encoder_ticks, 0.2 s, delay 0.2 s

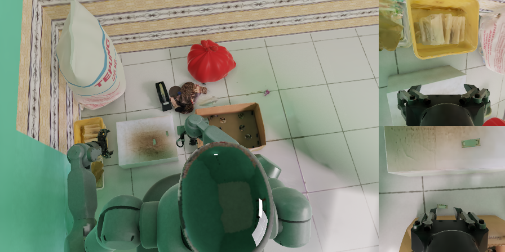R joints -32 84 -27 64 -52 -39 -69, 399 20 54, 3 4 -100, 99 10 3, 38. L joints 80 -59 -48 -96 -135 11 -59, 373 418 169, 43 -16 -89, 90 11 42, 97. Camera 12 58 1509, 31 -2 -95, -2 -100 2
1680,3007,1745,2772,1455,1600,1259,38,2961,1382,1503,960,515,2168,1379,97

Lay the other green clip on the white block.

1680,3021,1747,2735,1457,1602,1268,38,2961,1382,1503,960,515,2168,1379,97
